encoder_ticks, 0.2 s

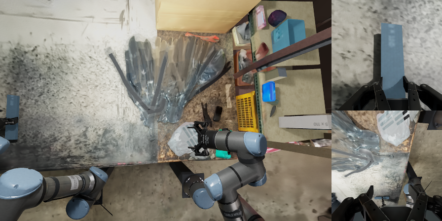R joints -67 -72 -98 -86 117 116, 379 -201 422, 1 50 -87, -100 0 0, 87. L joints -30 -117 -104 -41 78 58, 478 795 41, 25 1 -97, 1 -100 -1, 50. Camera 450 22 1197, 7 -15 -99, -1 -99 15
1284,1225,930,1065,3385,3367,87,1705,720,865,1578,2934,2708,50

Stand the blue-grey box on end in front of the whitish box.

1284,1225,930,1065,3385,3367,87,1684,723,871,1569,2935,2705,10
